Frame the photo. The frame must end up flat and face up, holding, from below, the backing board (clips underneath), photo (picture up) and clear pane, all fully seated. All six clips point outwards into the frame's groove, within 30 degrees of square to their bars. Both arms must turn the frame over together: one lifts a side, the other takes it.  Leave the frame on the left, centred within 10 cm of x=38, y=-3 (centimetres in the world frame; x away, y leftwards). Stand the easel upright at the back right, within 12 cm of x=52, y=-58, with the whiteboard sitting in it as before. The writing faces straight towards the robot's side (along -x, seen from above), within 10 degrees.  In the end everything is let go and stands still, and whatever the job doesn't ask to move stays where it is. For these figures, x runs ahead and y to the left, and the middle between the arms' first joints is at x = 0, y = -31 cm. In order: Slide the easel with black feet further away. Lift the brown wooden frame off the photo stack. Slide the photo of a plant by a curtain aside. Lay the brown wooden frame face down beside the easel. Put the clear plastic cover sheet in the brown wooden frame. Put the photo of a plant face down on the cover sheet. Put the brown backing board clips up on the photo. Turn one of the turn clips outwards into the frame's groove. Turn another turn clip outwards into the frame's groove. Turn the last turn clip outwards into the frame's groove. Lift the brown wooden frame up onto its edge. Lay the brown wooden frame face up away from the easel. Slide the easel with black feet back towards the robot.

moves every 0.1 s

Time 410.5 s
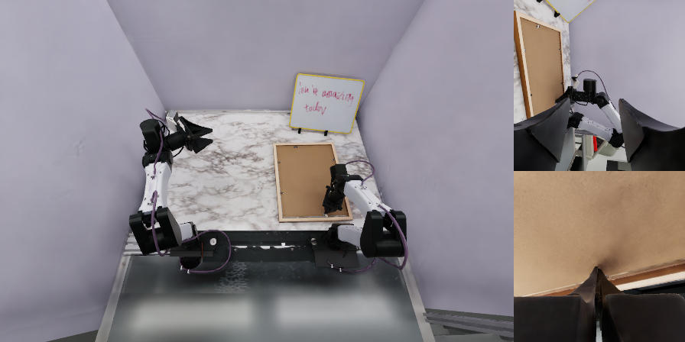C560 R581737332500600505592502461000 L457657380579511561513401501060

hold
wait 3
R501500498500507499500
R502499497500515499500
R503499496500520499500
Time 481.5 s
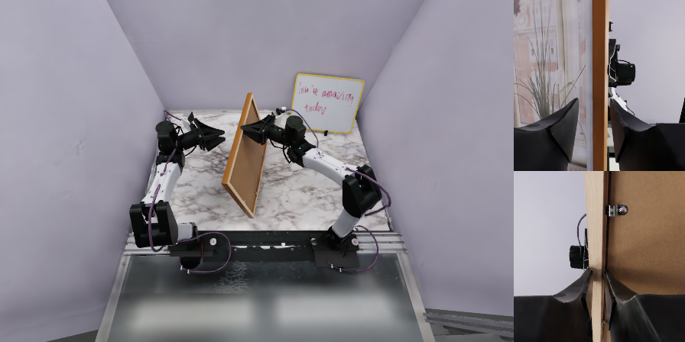C560 R486656387411495545495600501015 L469657381585502552503400500038

R499501500499493499490
R498506500497493498490
R499512503496494497490
R500517506495494496490
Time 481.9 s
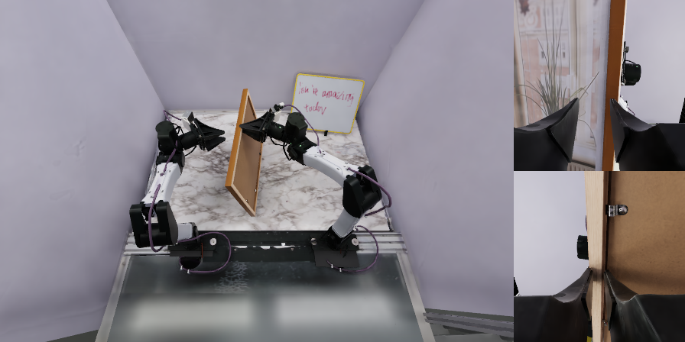C560 R486651384408492539493600505015 L469657381585502552503400500038

R500520508494494496490
R499522510494495496490
R498526511493495495490
R496529512492494495490
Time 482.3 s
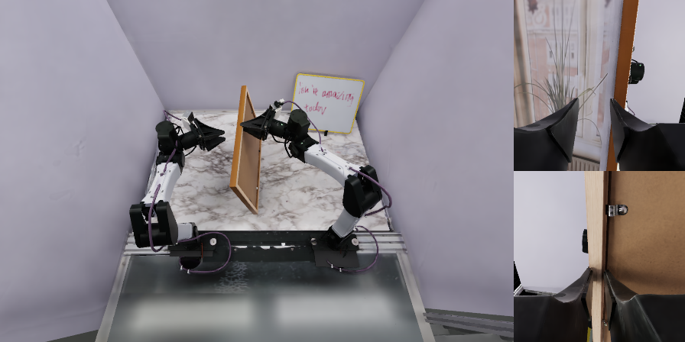C560 R487647383406490534492599507015 L469657381585502552503400500038

R496532513491494495490
R496534514491494494490
R496535515491495494490
R496533516491496495490
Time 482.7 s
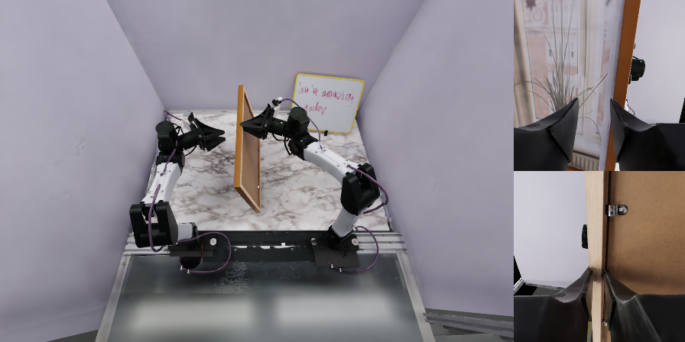C560 R486648384405490528492599507015 L469657381585502552503400500038

R497532515491498495490
R497532514490499495490
R498531514491500495490
R498531514491500495490
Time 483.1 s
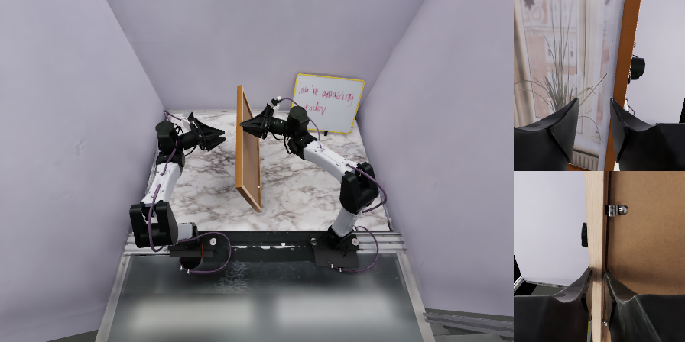C560 R486648384404490527492599507015 L469657381585502552503400500038

R498531515490500495490
R498530514491500495490
R498523510492500496490
R499512503495500498490
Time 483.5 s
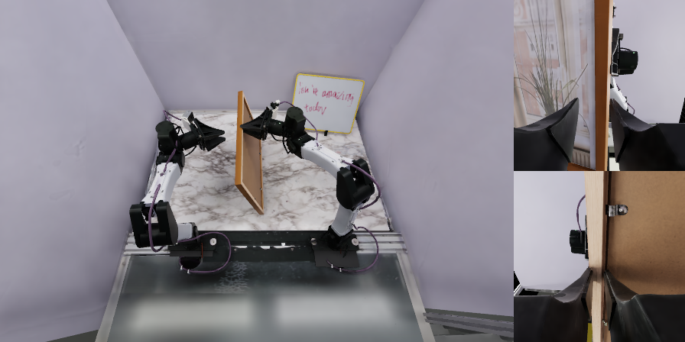C560 R486656388404497528497600500015 L469657381585502552503400500038

R499501498
R500495496
R500494496
R500495496
R500495496
R500495497
R501495497
R501495498
R502495498
R501495498
R502493498502500504490
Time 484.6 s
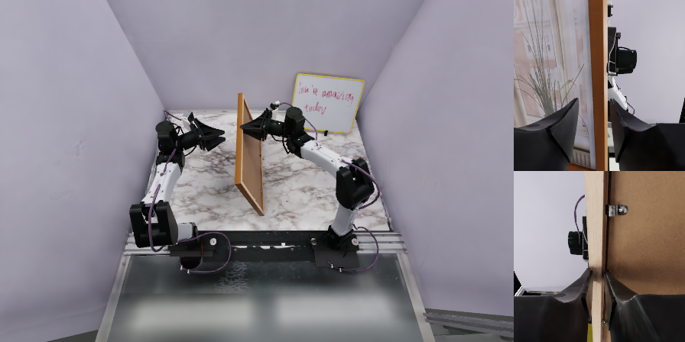C560 R486657388404497528497600498015 L469657381585502552503400500038

R502490498502500507490
R502492498502500509490
R501497498501500509490
R501504499499500508490
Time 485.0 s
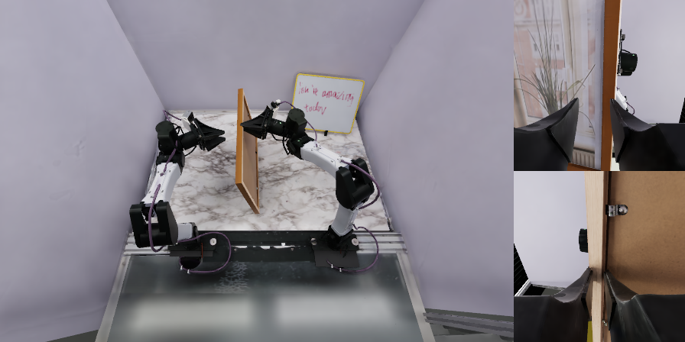C560 R486652388405488527488599502015 L469657381585502552503400500038

R501507501498500508490
R500510502498500508490
R499513504498501507490
R498516505497501507490
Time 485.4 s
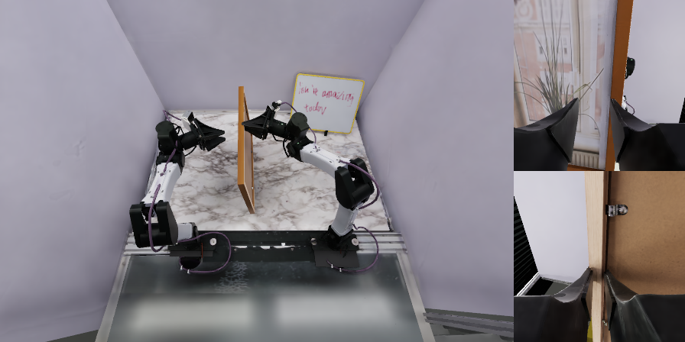C560 R488649386406479526479598504015 L469657381585502552503400500038

R496521508496501506490
R495526510495501506490
R494528511494502506490
R494530510493502504490
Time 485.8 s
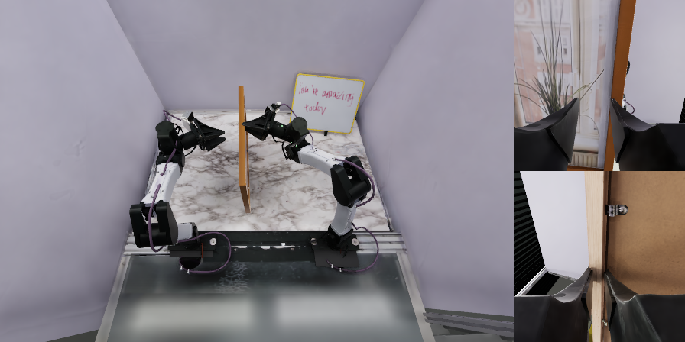C560 R488650385407472524472596504015 L469657381585502552503400500038

R494530510493503503490
R493529511493503502490
R492529511493504501490
R492528512493504500490
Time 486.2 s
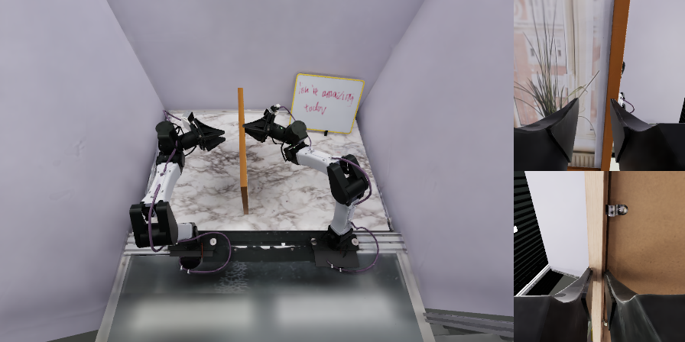C560 R488652385408469523469595503015 L469657381585502552503400500038

R493527512493504499490
R493525513493505499490
R494525513493505499490
R494526514493505499490
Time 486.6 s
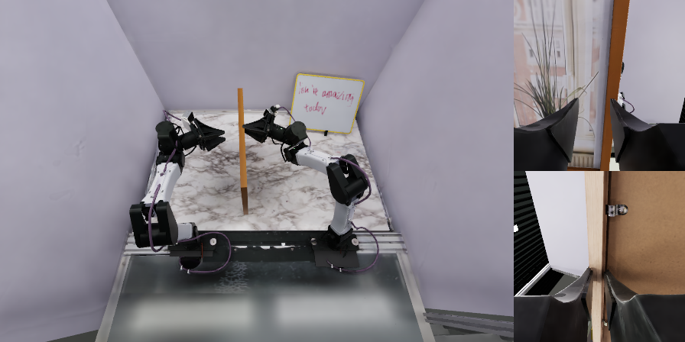C560 R488652385408469522469595503015 L469657381585502552503400500038

R493526514493505499490
R494524513493504498490
R496517511494504499490
R499506506497503500490
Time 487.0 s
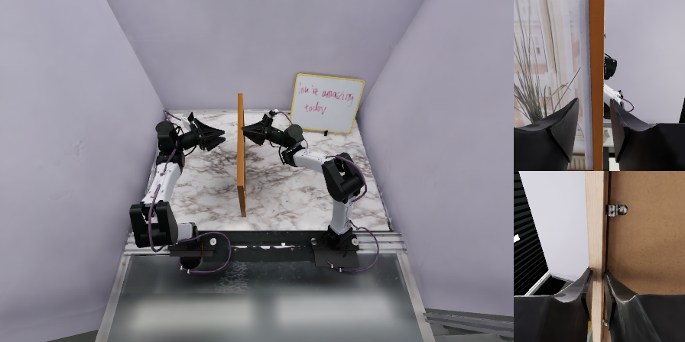C560 R486658388408471527470595499015 L469657381585502552503400500038

R500500502
hold
hold
hold
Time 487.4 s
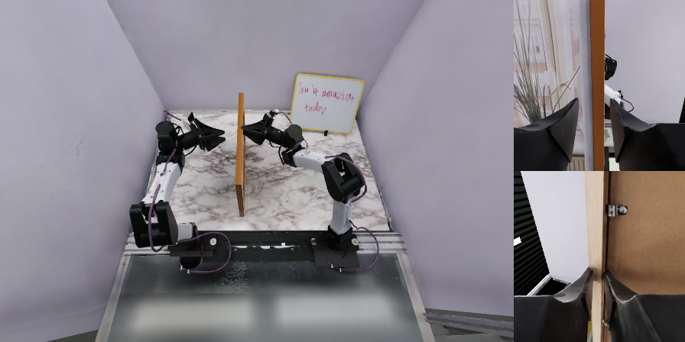C560 R486658388409471529469595499015 L469657381585502552503400500038

hold
hold
hold
hold
L508500503500498500500
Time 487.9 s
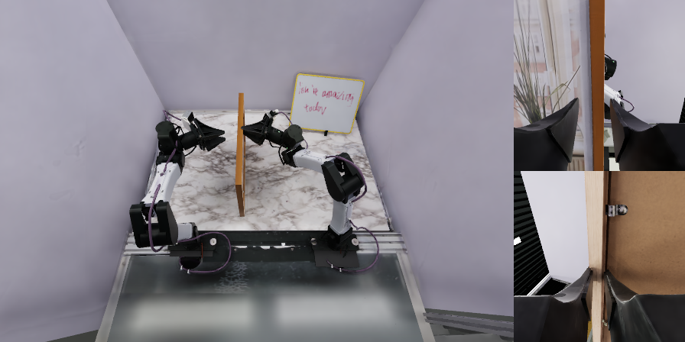C560 R486658388409470529469595499015 L469657381585502552503400500038

L516500505500497500500
L521500504
L519500504500498499500
L514500504
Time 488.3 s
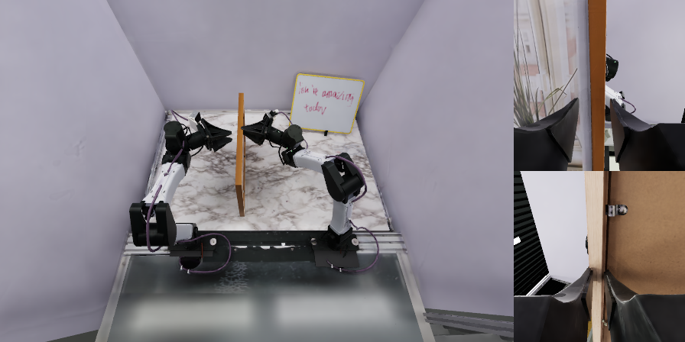C560 R486658388409470529469595499015 L476658381586503551503400500038

L509499504
L507498504
L506497504
L507497504
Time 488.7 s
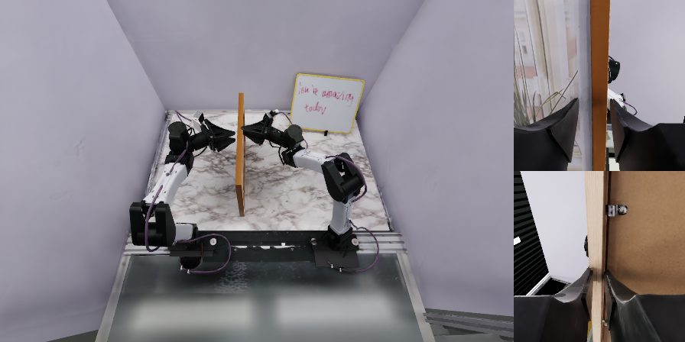C560 R486658388409470529469595499015 L479658381586503552504400501038

L506497503
L506497503500499499500
L506497502
L505497502
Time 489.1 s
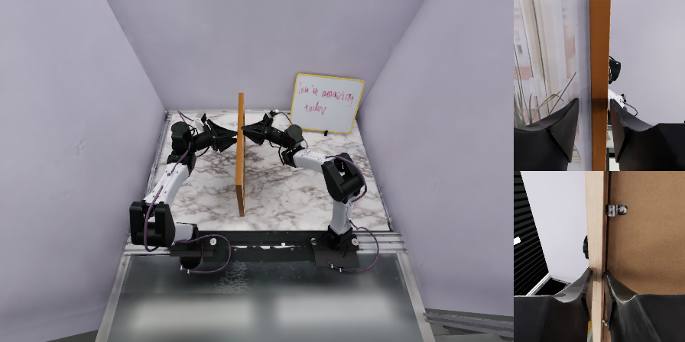C560 R486658388409470529469595499015 L481659380586503551504400501038

L503497503
L500497504
L499497504
L499497503
L499496503
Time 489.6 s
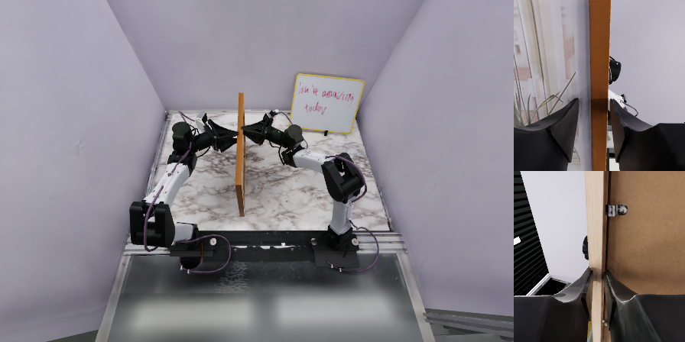C560 R486658388409471529469595499015 L482659381585504552504400501038

L499496503500499499462
L499497502501500499462
L500497502501500500473
L500497502501500500473
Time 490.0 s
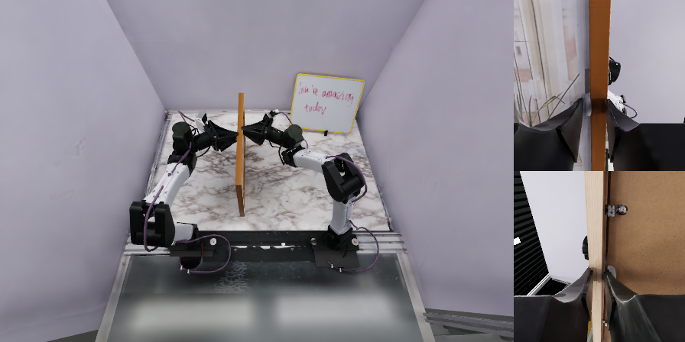C560 R486658388409471529469595499015 L482658381585503552503400501028

L500497502501500500473
L500498502
L500497502
L499497502
L499497502
L499497501
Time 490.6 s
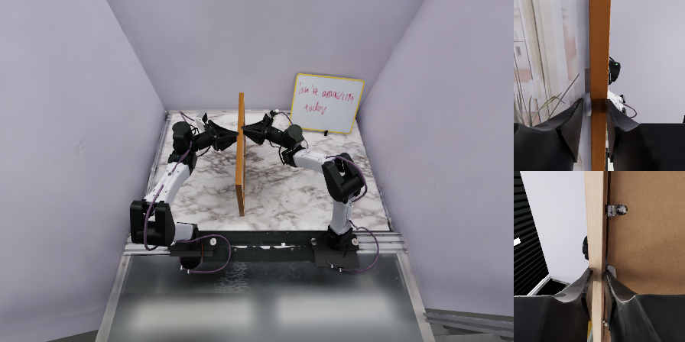C560 R486658388409471529469595499015 L482658381586503551503400501028

L499498501
L500498500
L500498500
L500498500
L499498500
L499498500
L500498500
L500498500
L500498500
L499498500501499500514
L500498500501499500509
L499498500501499500508
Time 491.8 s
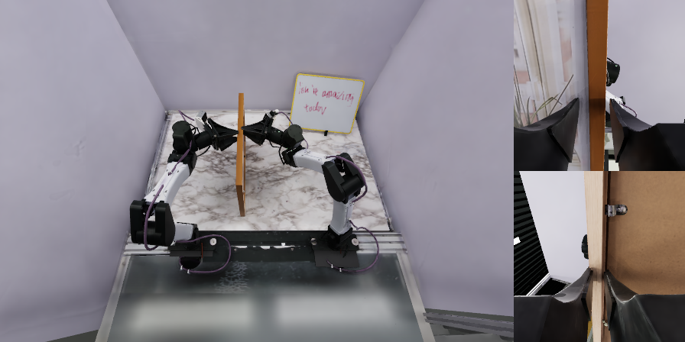C560 R486658388409471528470595499015 L482658382585503553503400501037

hold
L500500498
L501500497
L499500497
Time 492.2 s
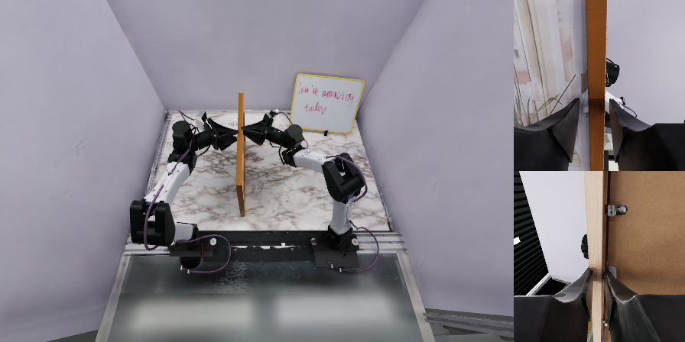C560 R486658388409471528470595499015 L482658382585503553503400501037

L497500497
L497500497
L499500496
L499500496
L499500496
L499500497
L499500497
L499501497500501499463
L500501497500501499463
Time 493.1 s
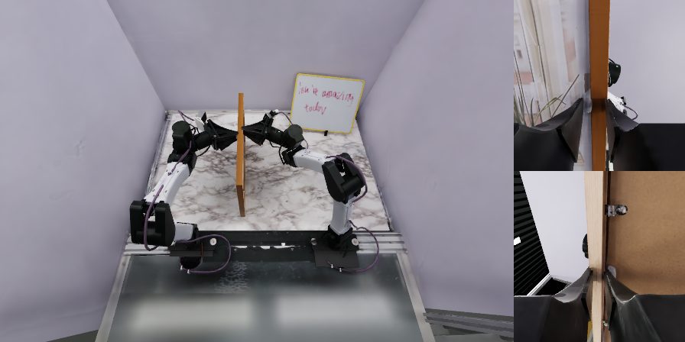C560 R486658388409471528469595499015 L481658382585504553504400501028

L500498498500501499473
L501499498500501499473
L501499498500501499473
L501499498
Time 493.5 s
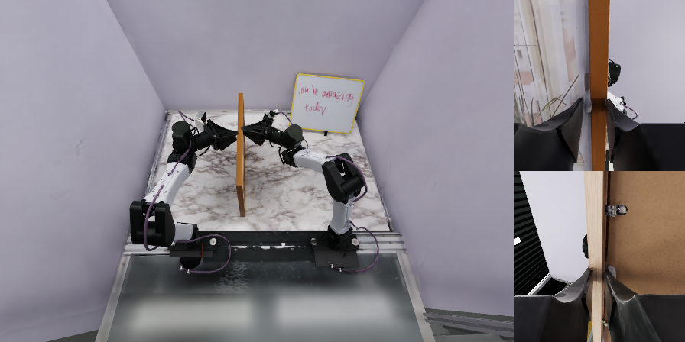C560 R486658388409471528469595499015 L481658382585503553503400501028

L501499498
L501499498
L501499499
L501499499
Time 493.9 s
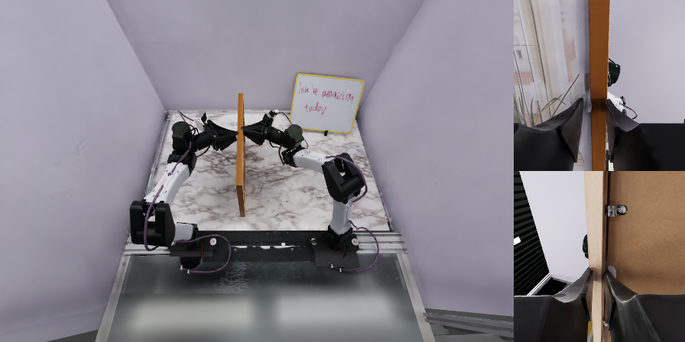C560 R486658388408471528469595498015 L481658381585503553503400501028

hold
L501499499
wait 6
L500499499500501500514
L500499499501501500509
L501499499501501500508
L499502502
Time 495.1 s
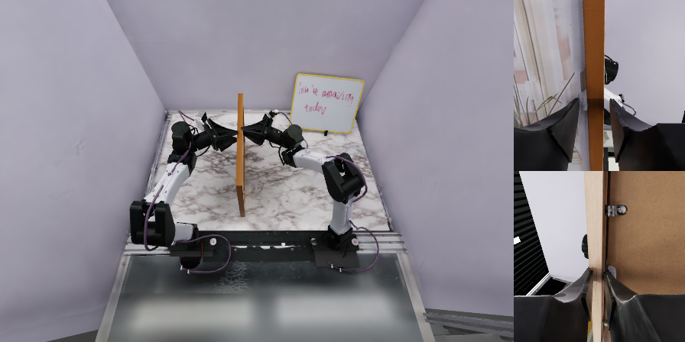C560 R486658388408471528470595499015 L482657381586502551502400500038

R501500502 L499502502
R501500502 L499502502
R501500502 L498502502
R501500502 L496502502
L496502502
L497502502
L498502502
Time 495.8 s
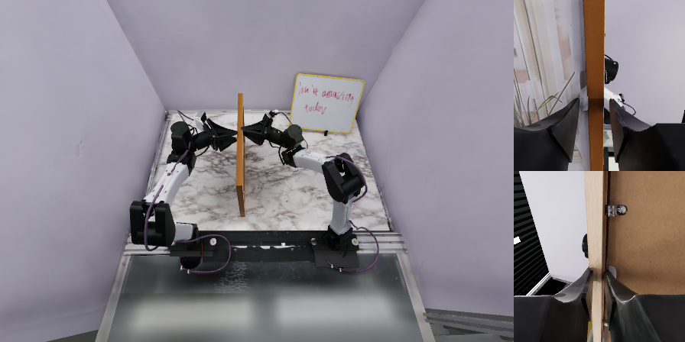C560 R486658388408471528470595499015 L481657381586502551502400500037

L499502502
L499502502
L499502502
L499501502499499500463
L499501502499499500463
L499499502499499500473
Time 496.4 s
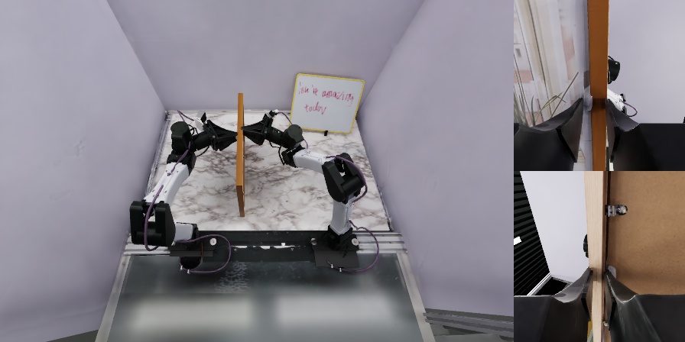C560 R486658388409471528469595499015 L481658381586503551503400500028

L499499502499499500473
L500499502499499500473
L500499502
L499499502
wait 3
L500499501500500500514
L500499500500500500509
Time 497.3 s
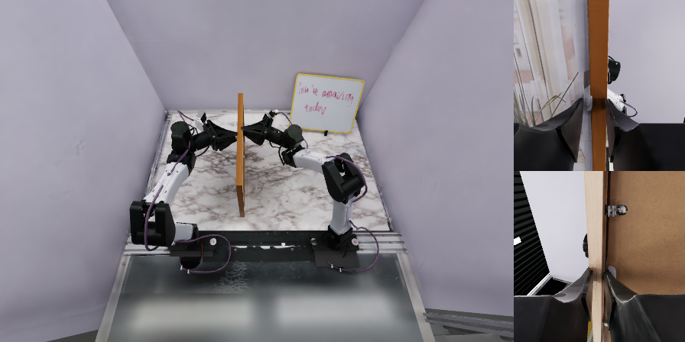C560 R486658388409471528469595499015 L481658381586503551503400500033

L500499500500500500508
hold
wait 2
L499501500
L497501500
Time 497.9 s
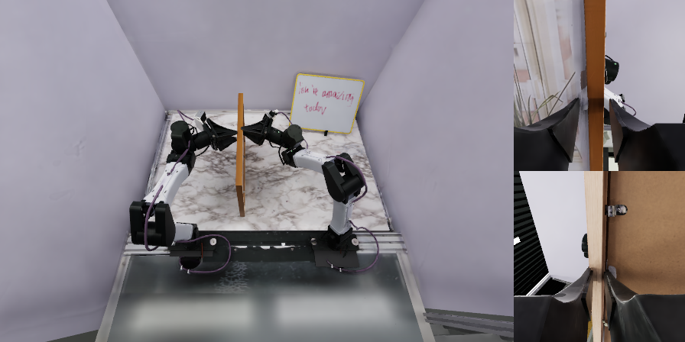C560 R486658388409471528470595499015 L481657381586503551503400501037

L497501500
L498501500
hold
hold
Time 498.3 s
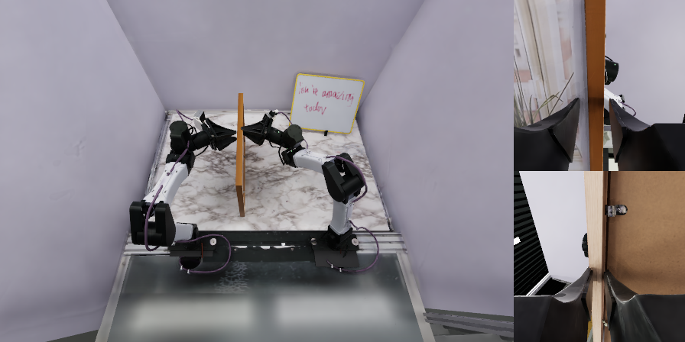C560 R486658388409471528470595499015 L480657381585503552503400501036

hold
hold
L500501499500500500464
L500501499500500500464
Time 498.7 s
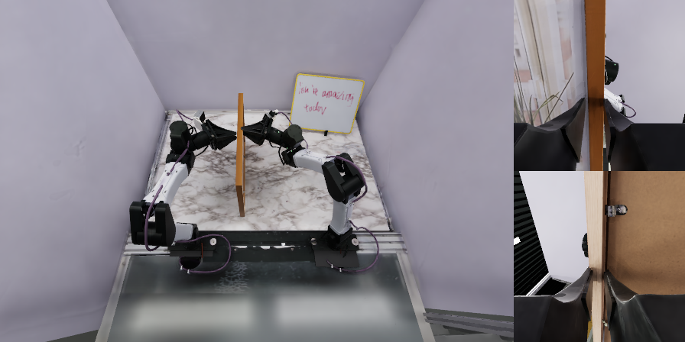C560 R486658388409471528470595499015 L480657381585503552503400501012

L500501499500500500477
hold
hold
hold
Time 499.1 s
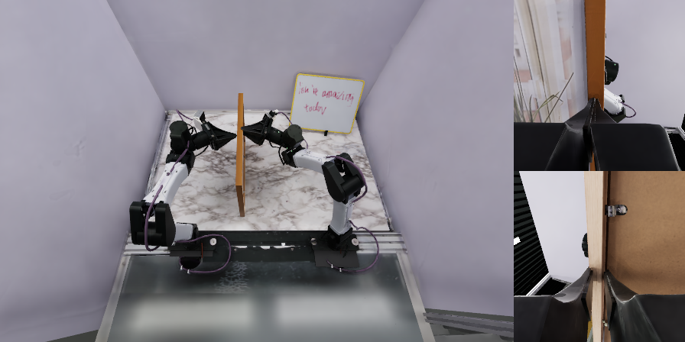C560 R486658388409471528470595499015 L480657381585503552503400501000

hold
hold
L500502500
L500502500
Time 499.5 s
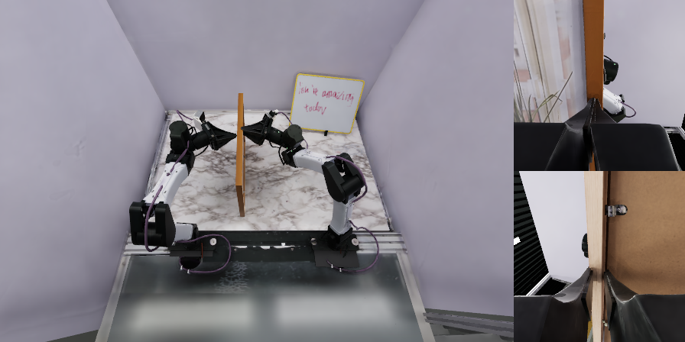C560 R486658388409471528470595499015 L480657381585503552503400500000

L500502500
L500502500
L500502500
L500503500
L500502500
L500502500
L500502500
L500502500
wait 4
L500500500500500500514
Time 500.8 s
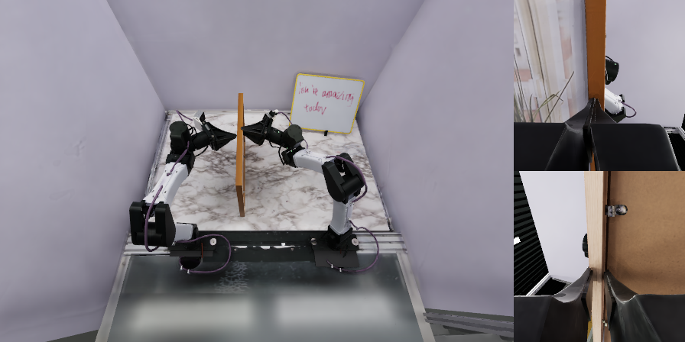C560 R486658388409471528470595499015 L480658381585503552503400500000

L500499500500500500514
L500498500500500500527
L500496500500500500516
L500496500500500500510
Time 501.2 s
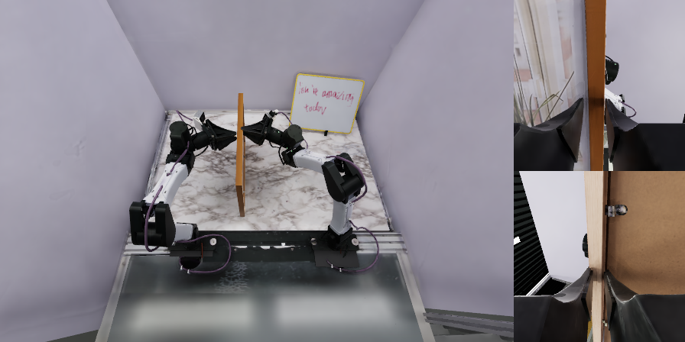C560 R486658388409471528469595499015 L480658381585503552503400500027

L500496500
L500496500
L500496500
L500496500
L500496500
L500496500
L500496501
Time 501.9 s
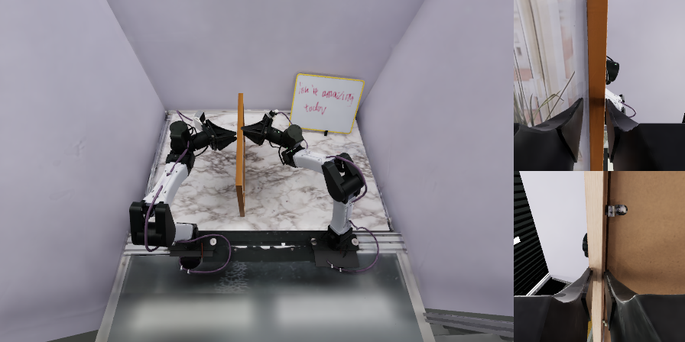C560 R486658388409471528469595499015 L480658381585503552503400501027

L500496500
L500497500
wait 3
L502500501
L505500502
L507500501
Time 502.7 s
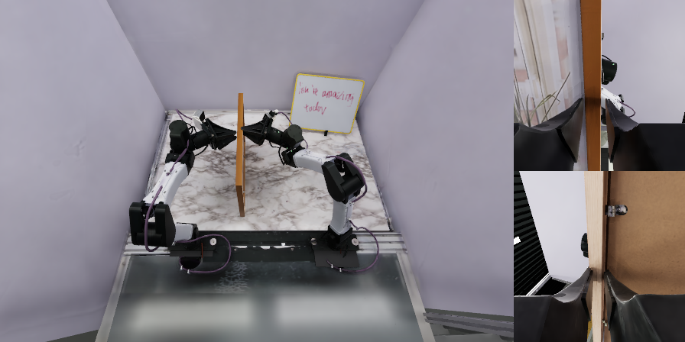C560 R486658388409471528469595499015 L480656381585503552503400500027

L509501500
L507502501
L507502500
L506502500
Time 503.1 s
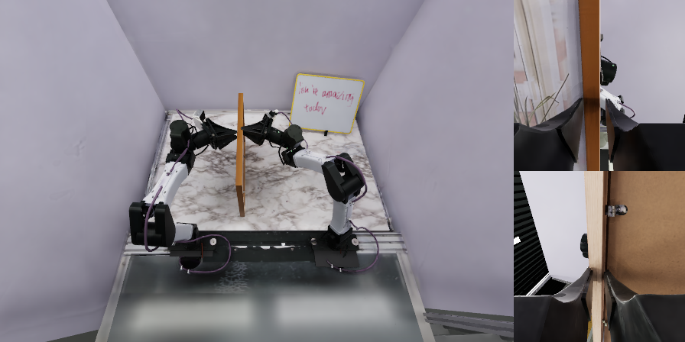C560 R486658388409471528469595499015 L480656381585503553503400500027

L506502500
L506503500500501500491
L505503500500501500491
L505504499500501500484
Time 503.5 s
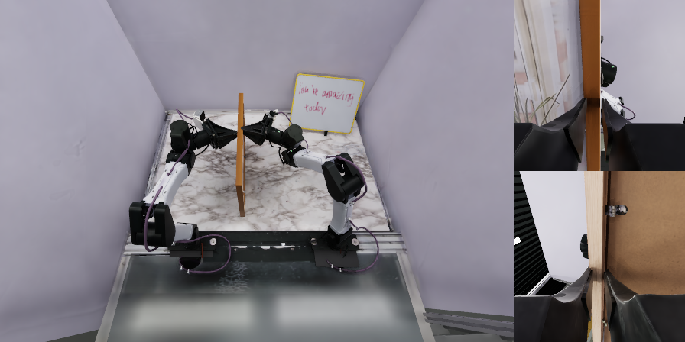C560 R486658388409471528469595499015 L481656382584503554503400500018

L505504499500501500490
L504504498500501500493
L504504498
L504504498
L504504498
L504504498
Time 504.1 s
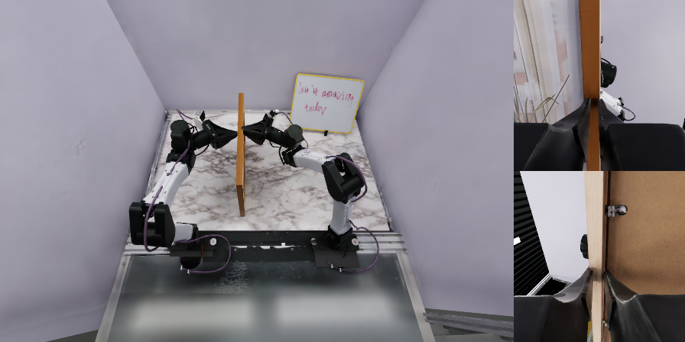C560 R486658388409471528469595499015 L481656382584503554503400500010

L504504497
L503504498
L503504498
L503504497
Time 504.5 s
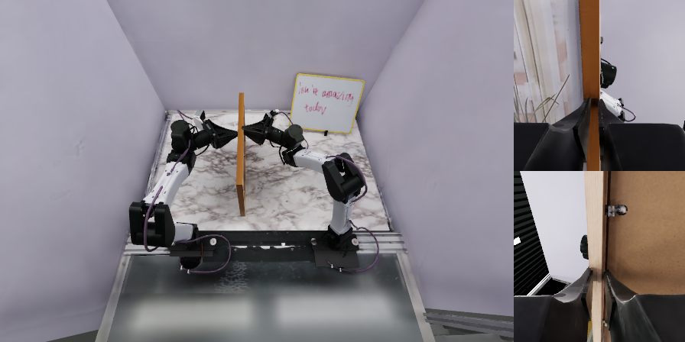C560 R487658388409471529469595499015 L481656382584502554503400500010

L503504497
L503504498
L503504498
L502504498
